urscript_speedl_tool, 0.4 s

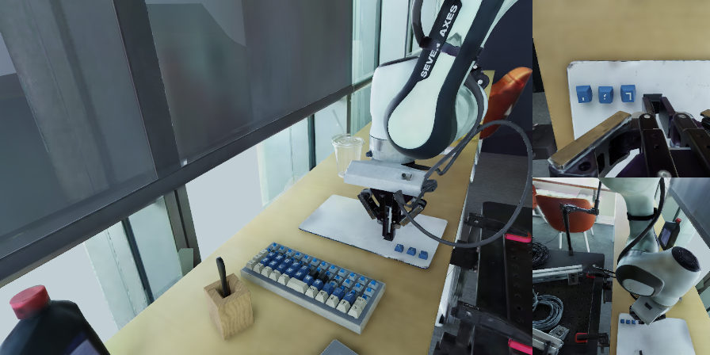R 226 409 580, 2 100 0, -80 2 60, 13. Camera 450, -4 41 91, 100 9 0

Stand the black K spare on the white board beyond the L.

speedl(in_tool([0.000, 0.002, 0.000, 0.00, 0.00, 0.00]), a=5)
rq_move(255)
